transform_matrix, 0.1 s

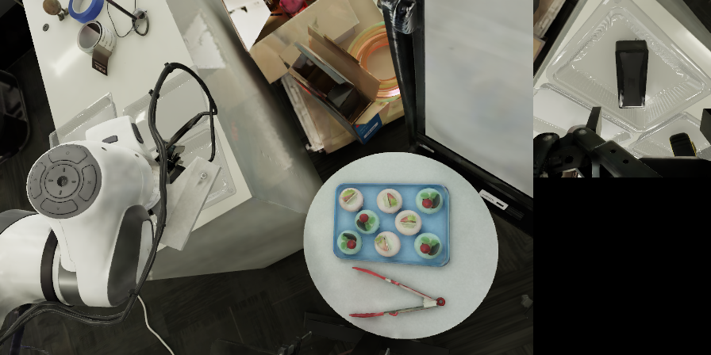R 545 244 159, 14 37 -92, -93 37 1, 88. Camera 465 -190 717, 16 39 -91, 9 -92 -38
matrix: -0.347 -0.928 0.138 0.545 -0.849 0.373 0.374 0.244 -0.398 0.013 -0.917 0.159; gripper: 0.088

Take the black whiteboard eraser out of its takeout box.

matrix: -0.307 -0.940 0.146 0.558 -0.854 0.340 0.394 0.249 -0.421 -0.004 -0.907 0.161
